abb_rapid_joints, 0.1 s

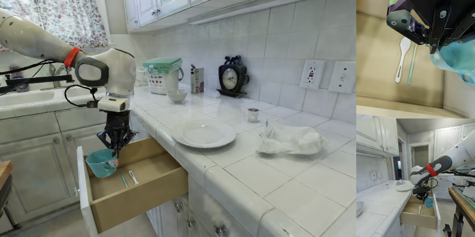R joints -98 -72 112 -124 76 108 47, 449 101 164, -24 -3 -97, -96 -17 24, 4. Camera 388 -478 495, 45 82 -36, 87 -49 -4
MoveAbsJ [-97.8,-72.4,111.9,-123.6,76.2,108.0,46.7], vmax, fine, tool0;
g_MoveTo 4.2;

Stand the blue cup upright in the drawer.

MoveAbsJ [-101.8,-77.4,118.3,-119.9,81.9,112.4,45.2], vmax, fine, tool0;
g_MoveTo 0.4;
